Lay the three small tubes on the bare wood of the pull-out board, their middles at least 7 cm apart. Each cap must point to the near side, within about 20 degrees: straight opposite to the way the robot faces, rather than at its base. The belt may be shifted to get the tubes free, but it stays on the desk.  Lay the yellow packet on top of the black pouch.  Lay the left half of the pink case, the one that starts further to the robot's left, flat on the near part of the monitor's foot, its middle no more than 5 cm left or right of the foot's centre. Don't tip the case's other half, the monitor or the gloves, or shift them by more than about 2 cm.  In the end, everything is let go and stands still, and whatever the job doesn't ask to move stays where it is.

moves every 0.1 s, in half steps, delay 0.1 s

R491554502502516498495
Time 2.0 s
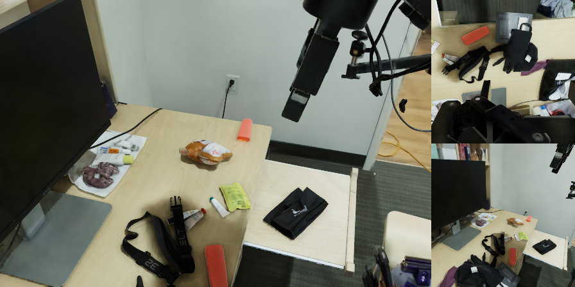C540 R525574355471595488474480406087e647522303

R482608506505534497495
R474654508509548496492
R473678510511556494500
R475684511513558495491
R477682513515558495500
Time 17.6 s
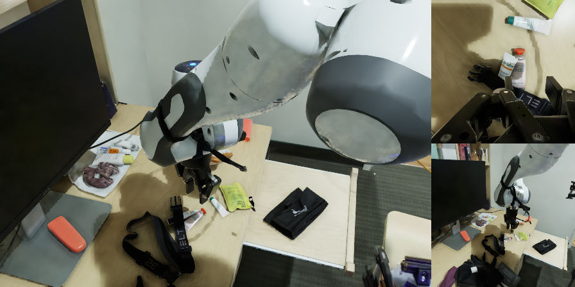C540 R490676410499600500572501430042e541540331

hold
R508518508500522498491
R519536516500544498491
R527550524500562498494
R532562532501572496500e446570478
R523574528501554496500e438584474
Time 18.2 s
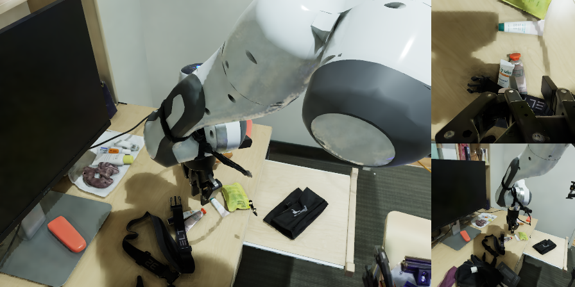C540 R493679411497600499553501415034e539543331

R512582521503532495500
R495582513504514493500
R487580512501506494500e445594480
R485566513503504497500e451588479
R486554515
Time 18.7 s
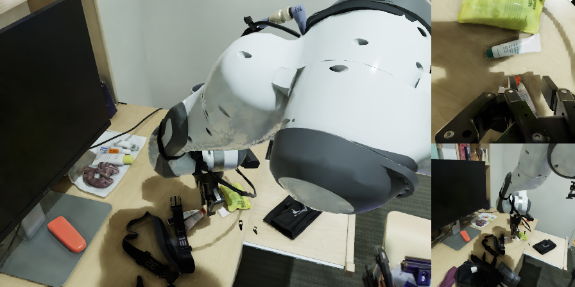C540 R496691412497600499540501408034e532552328

R489542514
R488532510
R490526506e477550485
R491520504e481544485
R495516497
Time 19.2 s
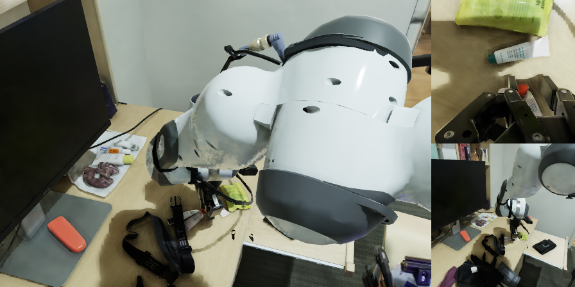C540 R496695413497600501540502408034e529558325

R498516489
R503514478
R511512470e489524459
R516510467e490522455
R518510467
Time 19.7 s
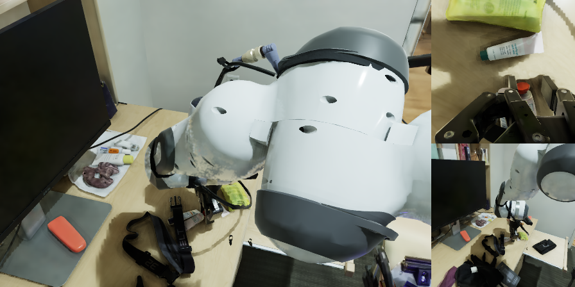C540 R496695410497600501540502408034e528560321

R513512476
R509512488
R507510497
R505510503
R503510503
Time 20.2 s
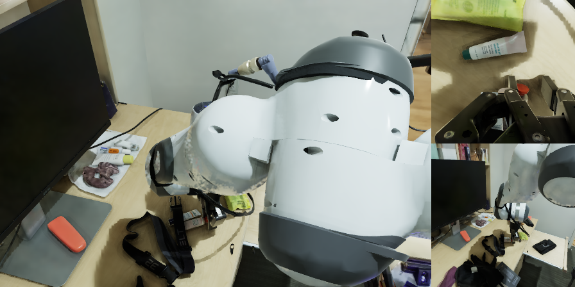C540 R497695407498600501540502408034e527560317

R502510500
R500510500
R498508502
R495504503
R493502503
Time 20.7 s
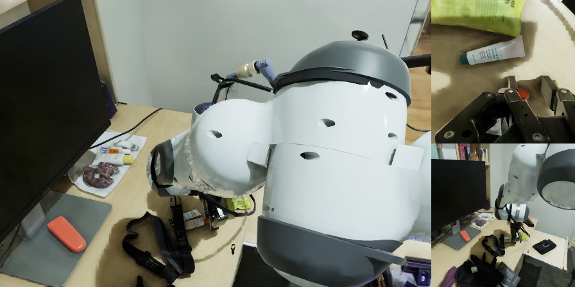C540 R498697407499600500540501409034e527561317

R495500503
hold
hold
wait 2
R500484500498508500500
R500468500498514500500
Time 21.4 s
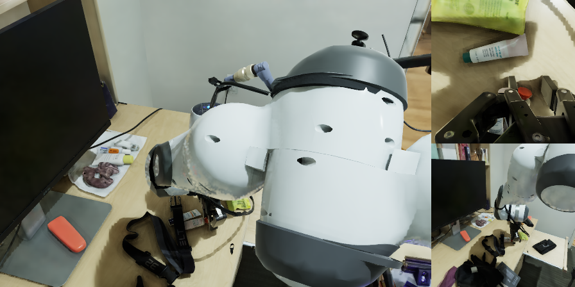C540 R498697407499600500541501409034e527562316

R484464497498524500500
R470466489500532500500
R463480484498530498500e498504479
R461492481498526498500e496510483
R478508489499516496500
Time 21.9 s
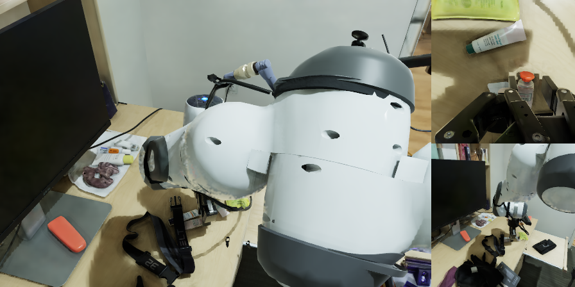C540 R492692406497600499527500404034e527562314

R492522498501510494500
R503528505501508494500
R505530505501506496500
R503526503
R500522502
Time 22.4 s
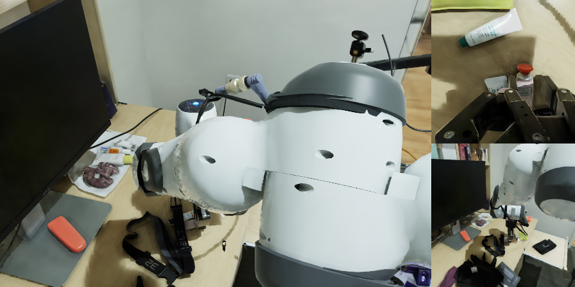C540 R491695405500600500524500403034e526565313

R498516502
R497510503
R497508503
R497506503
R497504503500504500466
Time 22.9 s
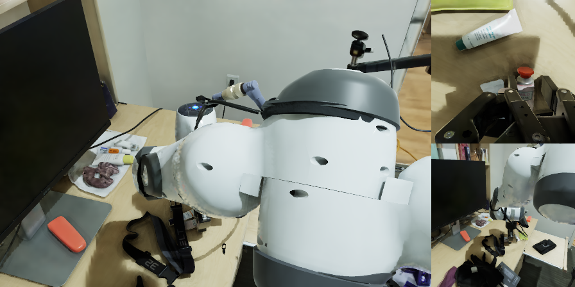C540 R491696405500600500523500403034e525566313

R497502503502502500466
R500500502502502500469
R500500498502500500479
R500500498500500500479
R500500498500500500479
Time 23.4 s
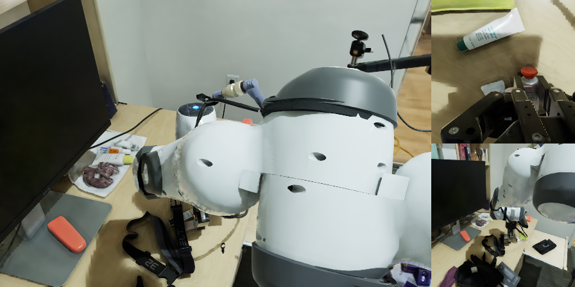C540 R491697406499600500522500402021e525566314

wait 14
R520498500
R538496504
R550492507
R559490509
R551476503
R535464498e509472486
R522424493e519452471
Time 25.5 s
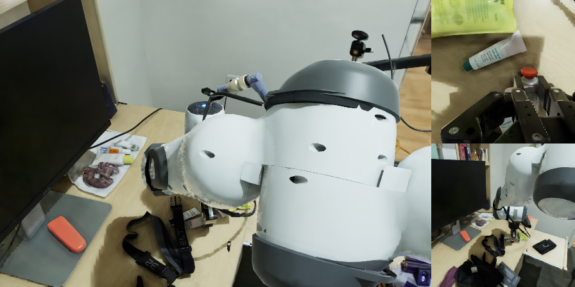C540 R497696409500600501520501402021e526563315

R514388491498494502490
R512402482496494501490
R513430476494494501490
R518464473494496499490
R522484476495496497490
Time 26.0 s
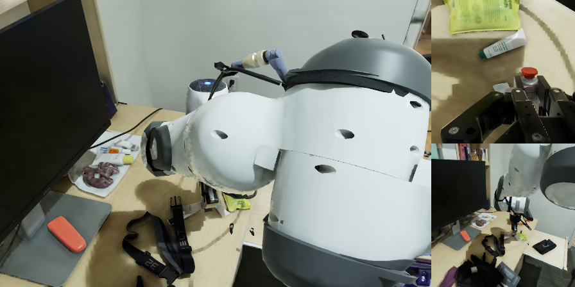C540 R496684410498600502521503402021e528558312

R523488480495496497490
R520488484497496497490
R515488487
R508488492
R503492495
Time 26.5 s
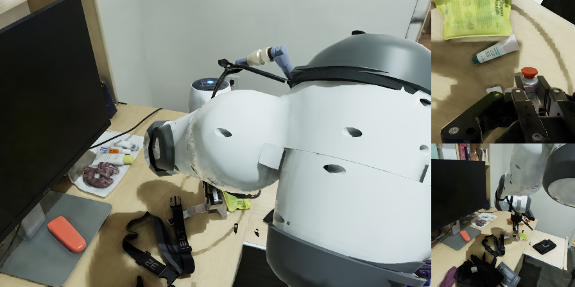C540 R499683407500600501522501402021e529556311

R500496498
hold
hold
hold
hold
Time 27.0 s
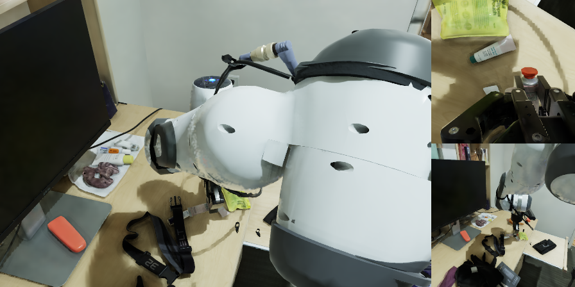C540 R499682407499600500523500403021e530555310

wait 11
R531498499500508500490
R564496496500516500490
R613502490500524500490
R647504485500528502490
R664506479501530504490
R670508474501528504490e519466490
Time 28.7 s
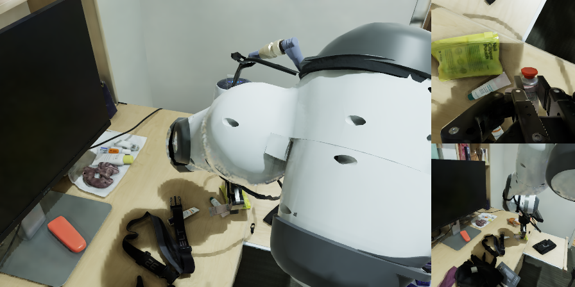C540 R518684408502600499510499401021e530554311

R670508472503528505490e518470494
R670508472503526505490
R668512474505526503490
R667514476503526503490
R656526481503528505490
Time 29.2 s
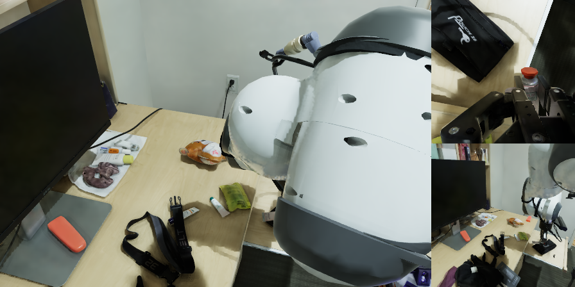C540 R551688404502600499493499400021e531552314

R643538484503528505490e488524544
R624554486503528503490e477548546
R613566490504526501490
R577580495504518499490
R547588500503510497490e456618507
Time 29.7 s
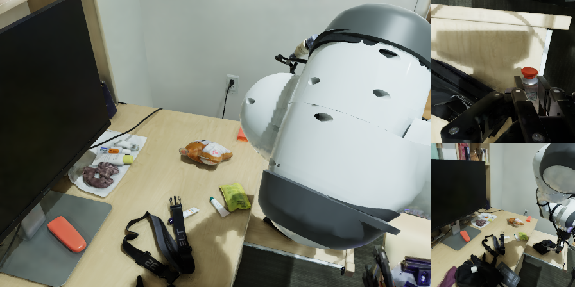C540 R573697400498600499476499403021e529558322

R521586505e456628488
R510584512505500495490
R511570515506498493490
R511556515505498495490e474606468
R511536517505498497490e481590465
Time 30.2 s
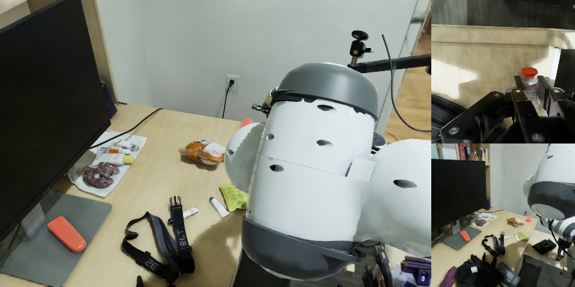C540 R575711399498600498474498403021e524572324

R511524517505498497490
R511512517507498495490
R507504516507500497490
R503498513507502497490
R502498511
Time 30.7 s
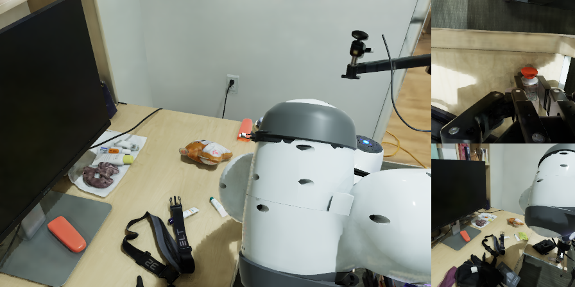C540 R576714399499600498476498403021e522580322

R502496511506502499515
R502496511506502499515
R504496509504502499515e494532470
R505496505502502498508e496528472
R505498503
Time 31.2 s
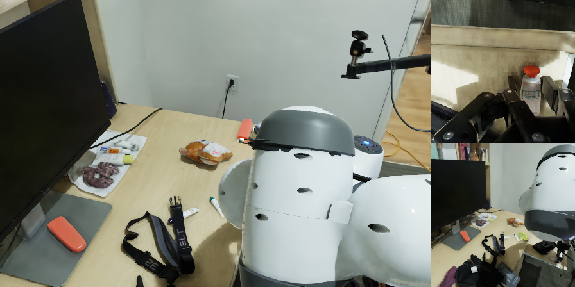C540 R575714401499600500475500403036e522582320

R506498499
R505498497
R501498496
hold
R497498497
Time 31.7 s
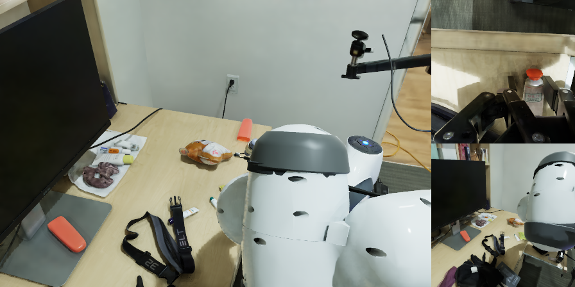C540 R576714401500600501475501403036e522585317

R497498497
R497498497
hold
hold
hold
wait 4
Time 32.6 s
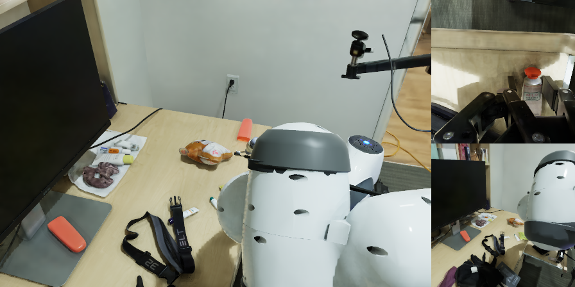C540 R576714401499600500474500403036e522584318

hold
hold
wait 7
R497462503
R495422505
R468380513500516500510
